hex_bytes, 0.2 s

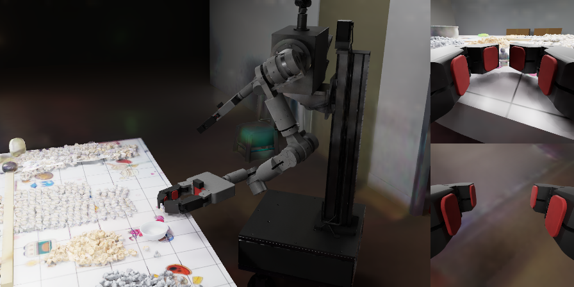R -64 896 2748, -68 68 29, 36 -5 93, 106. L -193 822 1591, -77 3 -64, -64 6 77, 3. Base. Head 52 37. Camera 855, 0 34 94, 100 0 0

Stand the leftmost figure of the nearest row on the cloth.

8008008008008008000007DE80F7FA800800800FFF800800800800800
